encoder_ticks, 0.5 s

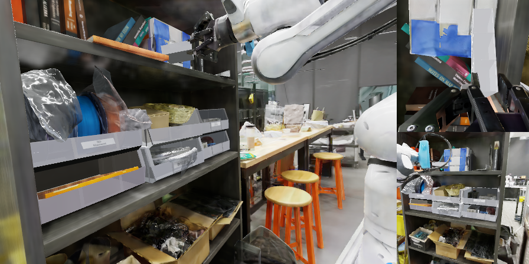R joints -5 -52 18 -162 -12 200 -66, 454 154 823, 98 17 -7, -6 -5 -100, 28. Camera -25 541 624, 76 -64 -11, -65 -76 -5
1988,1454,2250,204,1906,4324,1296,28

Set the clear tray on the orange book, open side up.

1875,1371,2491,258,2021,4243,1433,0
